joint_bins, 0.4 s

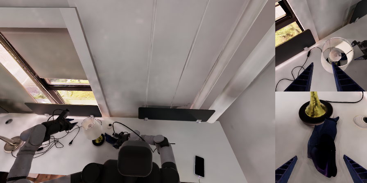R joints -74 -16 89 -67 93 -18 73, 370 207 49, 12 76 -64, 98 -20 -5, 103. L joints 92 85 103 -98 -37 -59 -40, 358 462 457, 68 -31 -67, -49 -86 -10, 44. Camera -79 -41 1293, 68 3 -73, 5 -100 0

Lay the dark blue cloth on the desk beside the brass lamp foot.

142 148 115 162 103 122 80 254 128 128 128 128 128 128 128 110
